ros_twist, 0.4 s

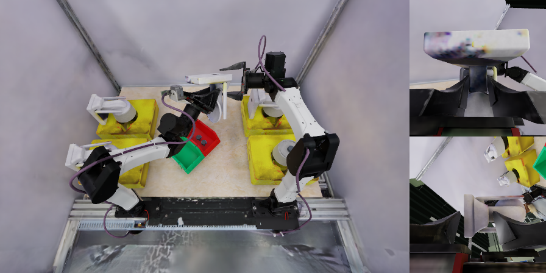R 393 -77 379, 22 96 -17, -60 -1 -80, 81. L 353 -36 379, 74 -49 46, -67 -56 48, 40. Camera -111 -23 857, 49 3 -87, 0 -100 -3

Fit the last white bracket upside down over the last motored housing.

right_twist: {linear: {x: -0.001, y: 0.001, z: 0.000}, angular: {x: 0.00, y: -0.01, z: -0.01}}
right_gripper: {position: 0.082}
left_twist: {linear: {x: 0.001, y: -0.003, z: -0.004}, angular: {x: 0.01, y: 0.01, z: 0.01}}
left_gripper: {position: 0.000}
